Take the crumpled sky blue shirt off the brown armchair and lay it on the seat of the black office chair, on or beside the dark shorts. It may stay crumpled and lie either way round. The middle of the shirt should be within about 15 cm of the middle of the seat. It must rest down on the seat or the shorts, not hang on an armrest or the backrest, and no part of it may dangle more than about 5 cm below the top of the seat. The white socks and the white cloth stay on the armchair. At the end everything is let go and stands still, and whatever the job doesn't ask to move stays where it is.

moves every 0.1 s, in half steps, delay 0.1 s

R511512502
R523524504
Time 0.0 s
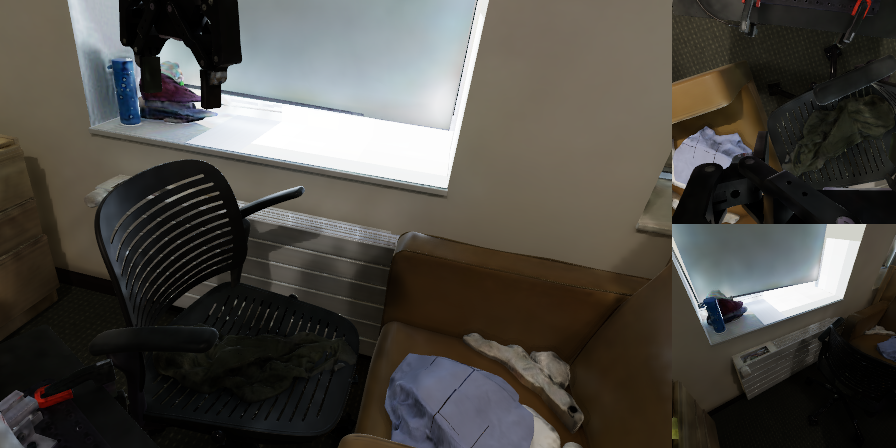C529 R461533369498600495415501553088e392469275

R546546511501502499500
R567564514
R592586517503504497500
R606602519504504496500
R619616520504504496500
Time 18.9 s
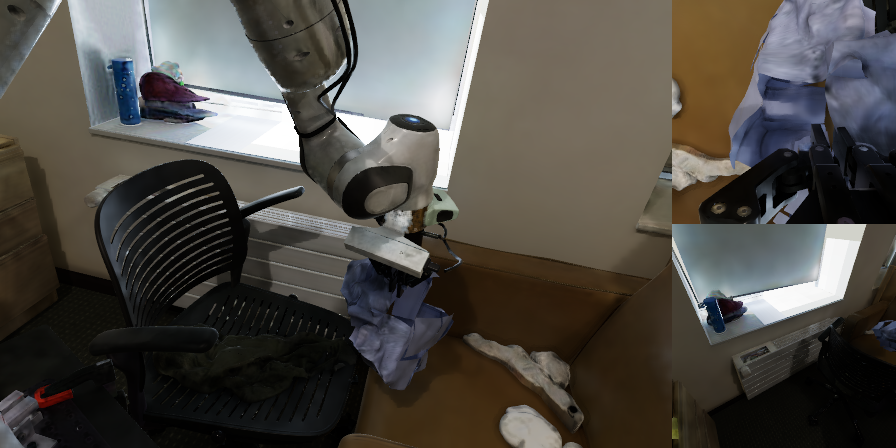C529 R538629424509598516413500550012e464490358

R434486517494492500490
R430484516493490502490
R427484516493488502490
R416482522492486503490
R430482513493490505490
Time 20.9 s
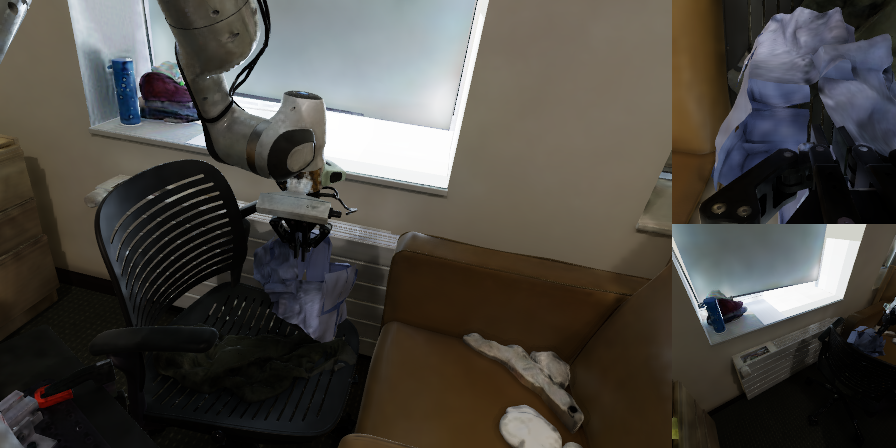C529 R490633453502600506402501518012e446491372

R463558515
R471566512
R479572508
R480584504
R483568504
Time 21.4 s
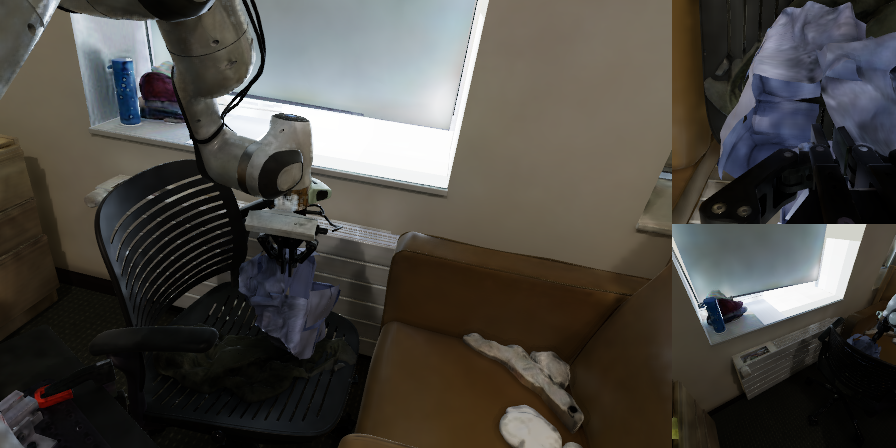C529 R483645454501600503401500515012e445499377

R480572498
R476574494
R470584489
R477568490
R473574482
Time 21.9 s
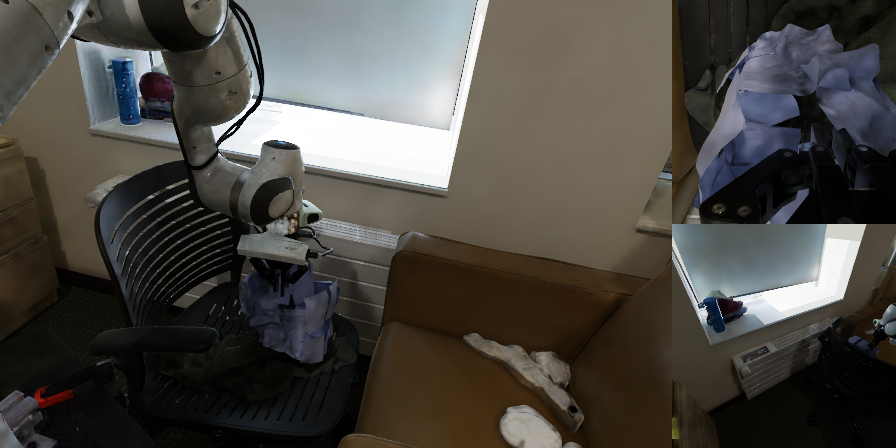C529 R479658452501600503401500515012e446507381

R470578473
R465584467
R470564473
R466560469
R465552467
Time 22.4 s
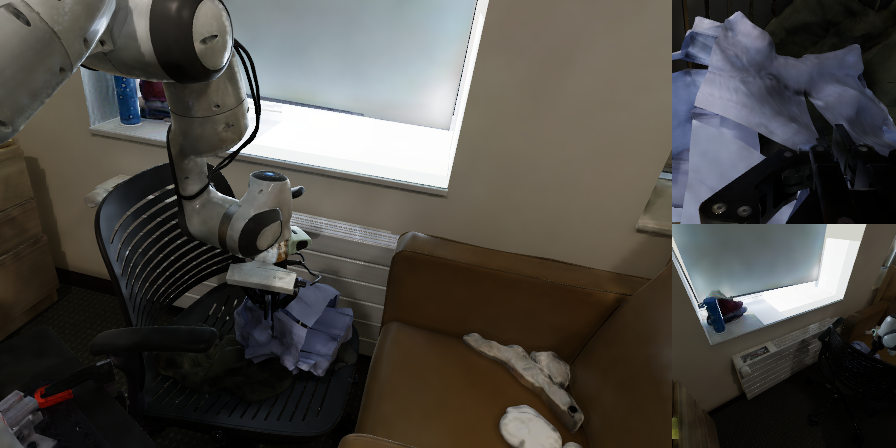C529 R475672447501600503401501514012e446515384

R462548464
R464544462
R465538464
R470530468
R474524472
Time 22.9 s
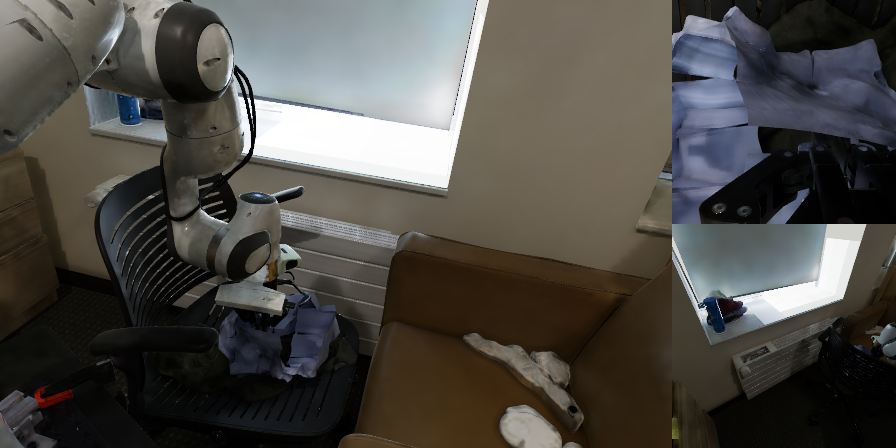C529 R470681443501600503401501514012e446521386

R477518474
R479516476
R480514474
R479514473
R479516473
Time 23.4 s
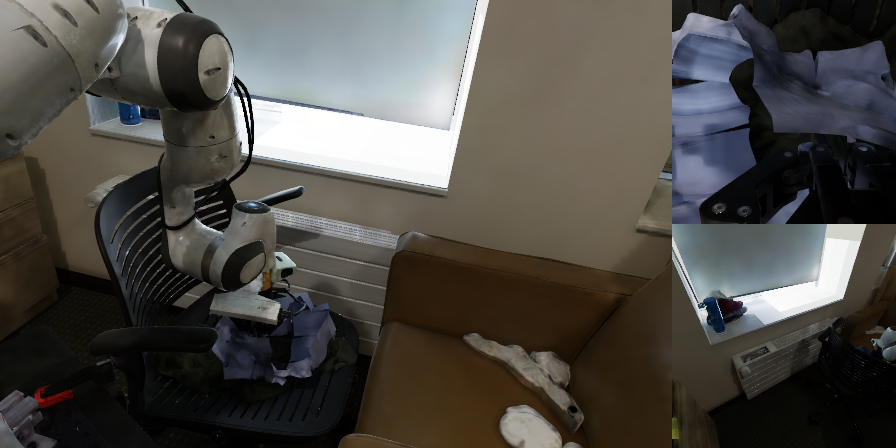C529 R469684441501600504401501514012e446523386

R480512474
R482508478
R483504480
R486502482
R486500485
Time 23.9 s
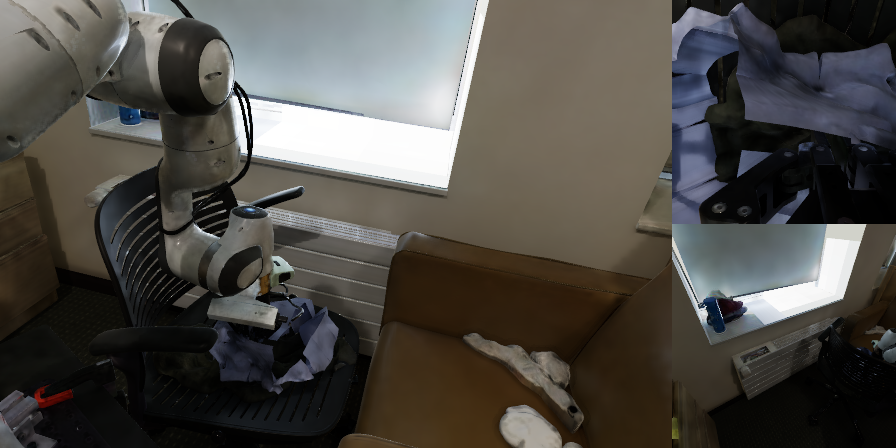C529 R468686440501600504401501514012e446524387

R486500485
R488498487
R491498489
R494496492
R497496495
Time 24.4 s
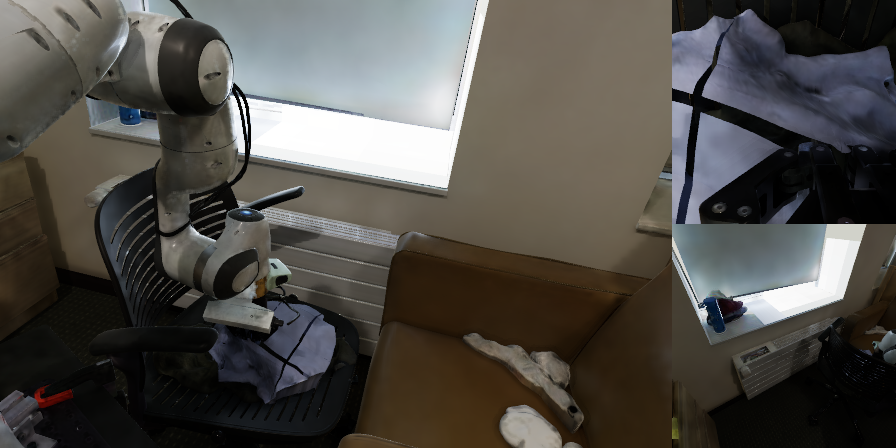C529 R466687438501600504401500516012e445524387

R498494496
R500494497
R500494497
R501496499
hold
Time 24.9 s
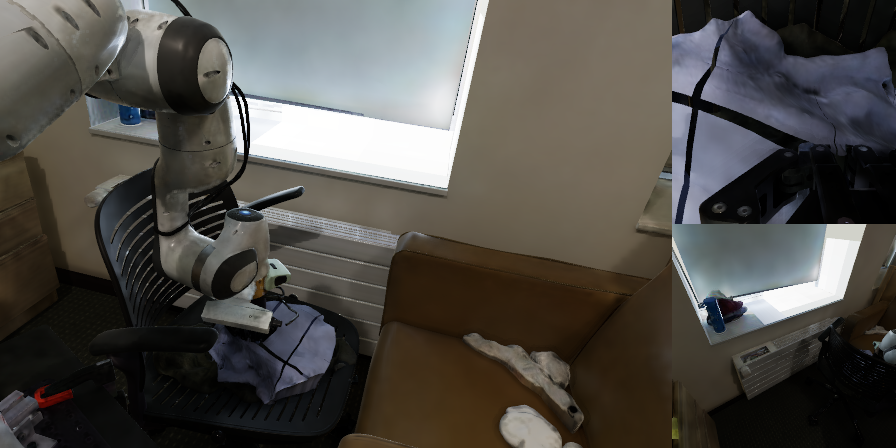C529 R466686438501600504401500516012e445524387

hold
R503498500500498500540
R503500500500498500540
R503500500500498500540
R501498501500498500531
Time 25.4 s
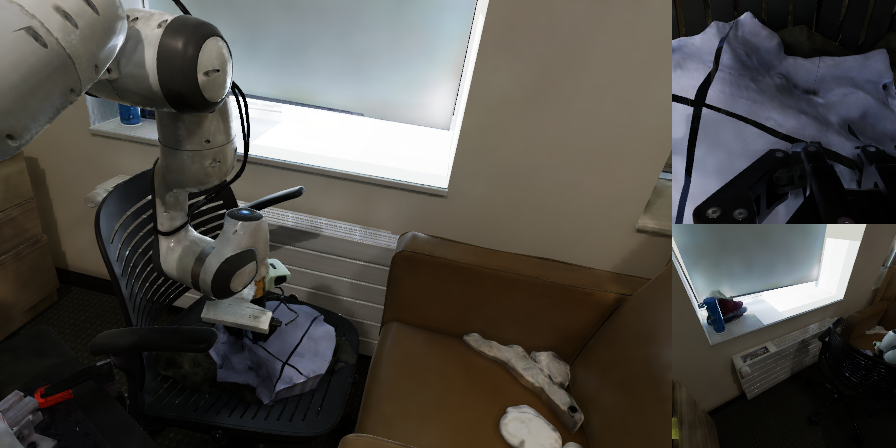C529 R466686437501600504401500516021e445523387

R503498503500498500523
R503498503500500500514
R503500503500500500505
hold
hold
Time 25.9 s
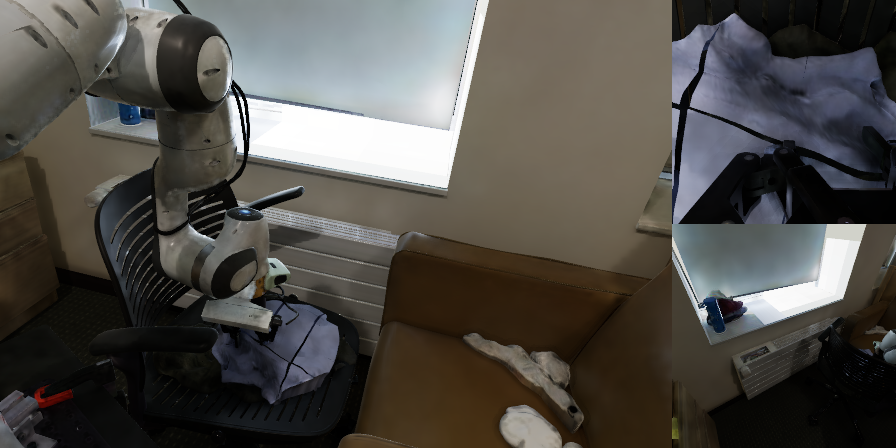C529 R466686438501600504401500516053e445523387

hold
hold
hold
hold
hold
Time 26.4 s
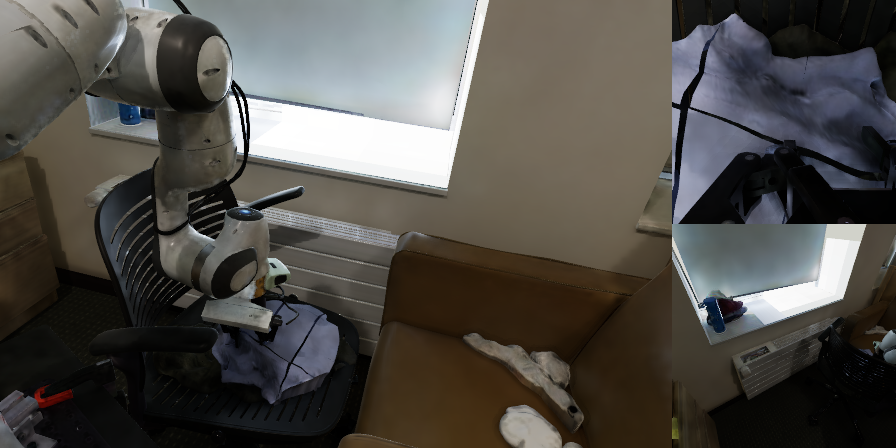C529 R466686438501600504401500516052e445523387

R501478501500500500535
R501456501500500500535
R500422500500500500533
R498396493500500500524
R496368486500500500515
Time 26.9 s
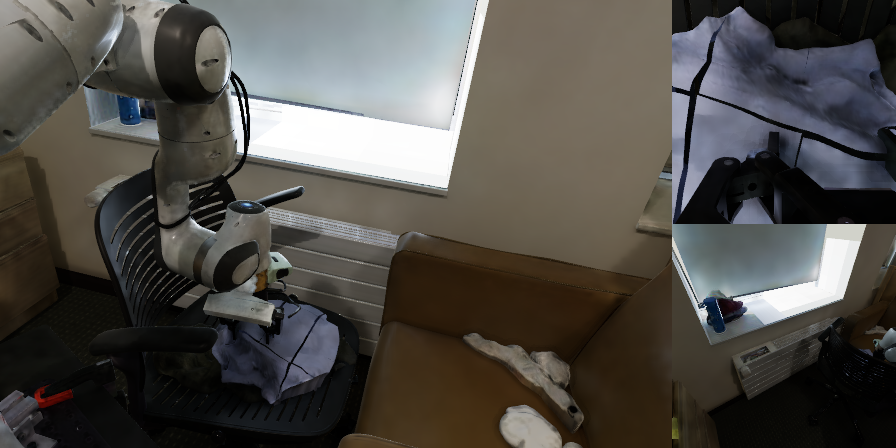C529 R466683439501600505401500516073e445521386

R494350479497500500506
R493340472
R491336468
R490338467
R489340464
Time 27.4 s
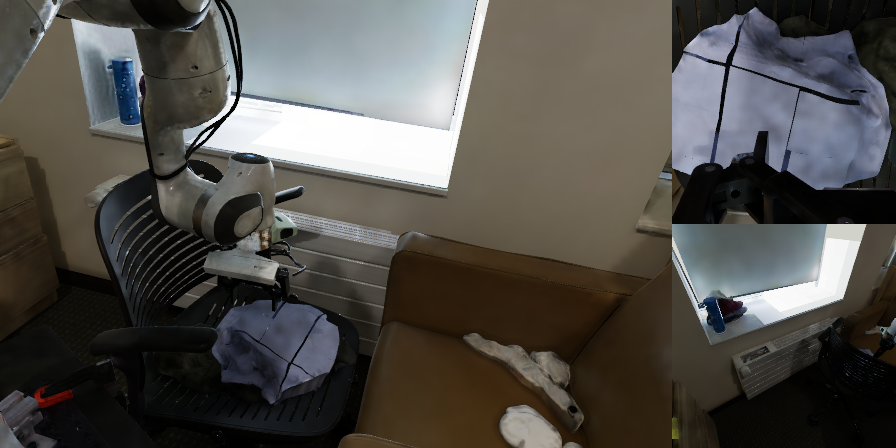C529 R468659440501600505401500516088e443500379

R488354465
R488368465
R488412471
R490450478
R493480483
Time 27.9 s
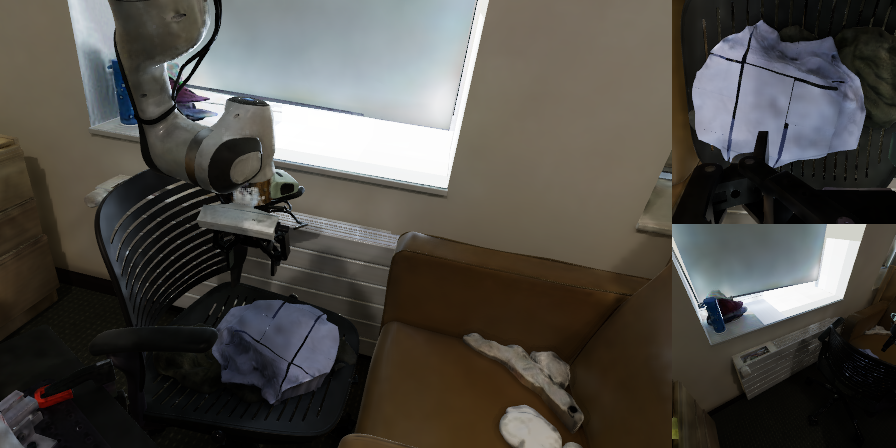C529 R467632436500600504401499516088e437480366

R495498490
R497502495
hold
hold
hold
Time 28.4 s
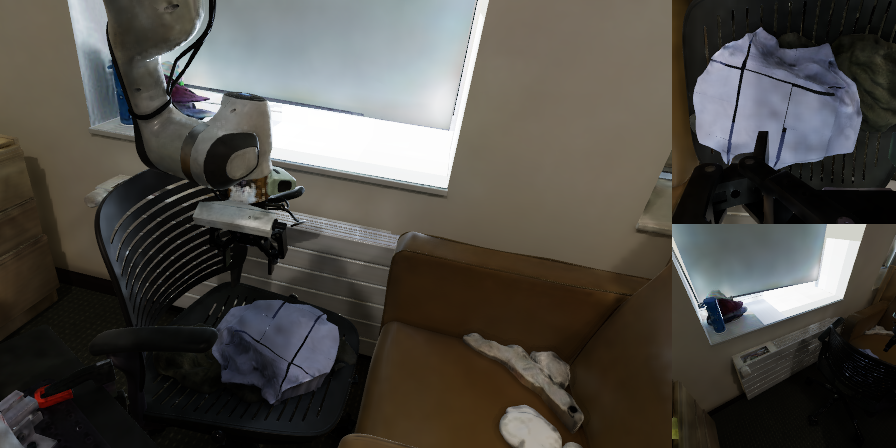C529 R466631434500600503401499516088e436478364

R503498503
R504498501
R504498501
hold
hold
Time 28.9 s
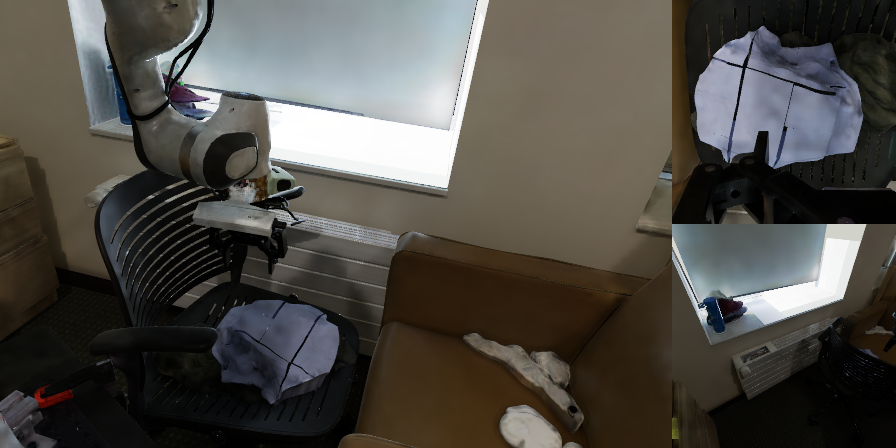C529 R466631434501600504401500515088e435478364

hold
hold
hold
hold
hold
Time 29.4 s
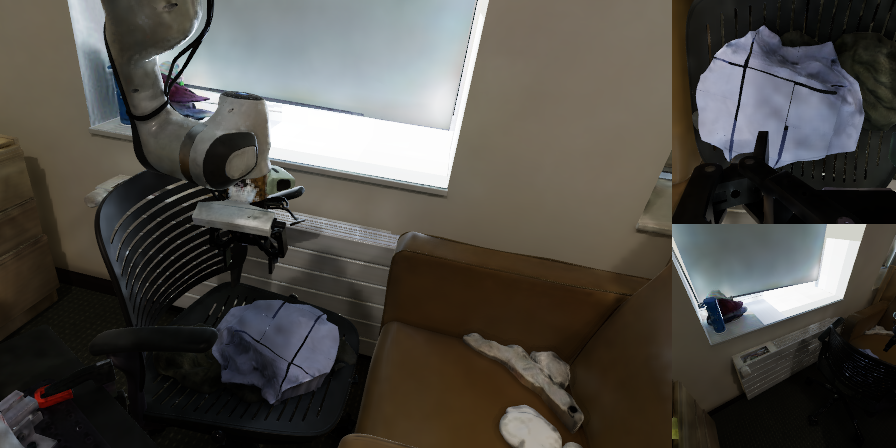C529 R466631434501600504401501516088e435478364

hold
hold
hold
hold
hold
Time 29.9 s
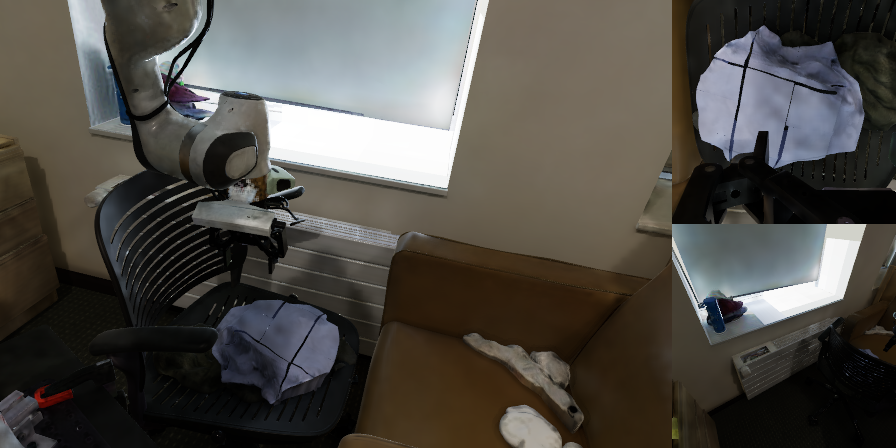C529 R466631434501600504401501516088e435478364

hold
hold
hold
hold
hold
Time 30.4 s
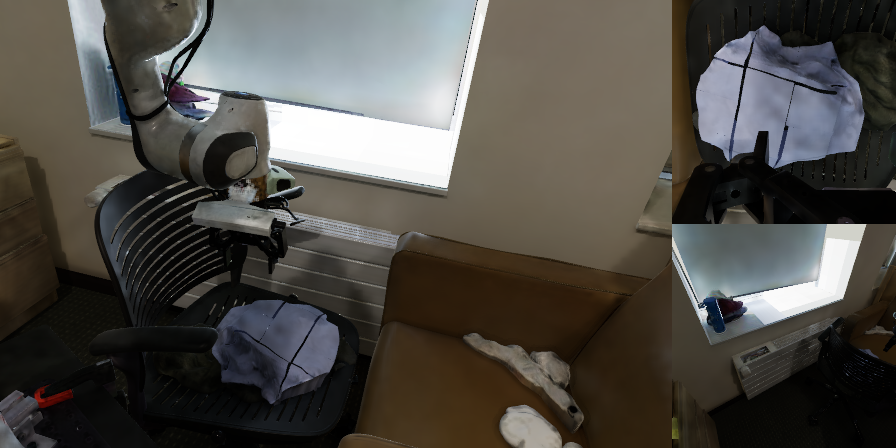C529 R466631434501600504401501516088e435478364

done
